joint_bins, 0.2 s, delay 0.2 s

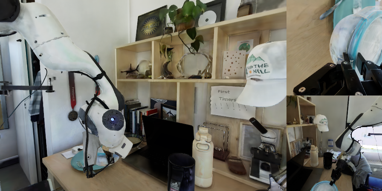R joints 15 -1 -26 -154 74 133 -56, 424 52 129, 26 67 -69, 21 66 72, 19. Camera 116 -576 490, 64 76 -11, 76 -64 0

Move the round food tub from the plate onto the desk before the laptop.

121 130 123 131 120 127 131 0
